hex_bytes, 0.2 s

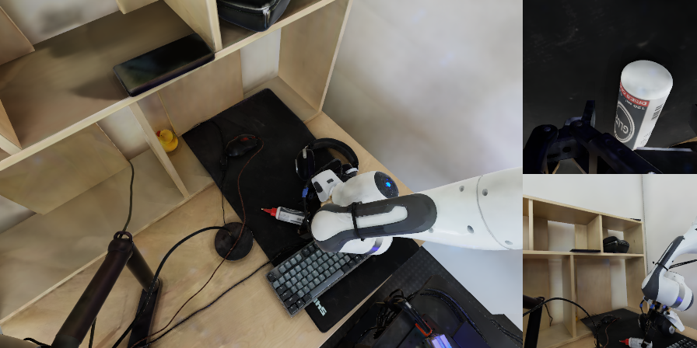R 123 849 286, -43 90 10, -24 -1 -97, 88. Camera 885, 1 89 46, 100 -1 0

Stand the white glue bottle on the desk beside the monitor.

7CD80780A80798480500A
